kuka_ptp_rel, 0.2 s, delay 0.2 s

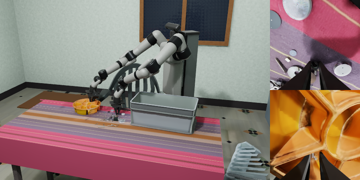R joints -46 17 -46 -51 -33 15 -59, 598 -187 44, 19 -1 -98, 98 6 19, 14. L joints -56 10 -84 -71 9 48 -45, 442 18 14, 0 0 -100, -100 4 0, 12. Camera 900 1706 835, -31 -89 -34, -94 33 0

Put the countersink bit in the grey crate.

R: PTP_REL {A1 -0.81, A2 0.46, A3 -0.34, A4 -0.61, A5 0.54, A6 0.26, A7 -1.28}
R: GRIP(13.8)
L: GRIP(0.0)
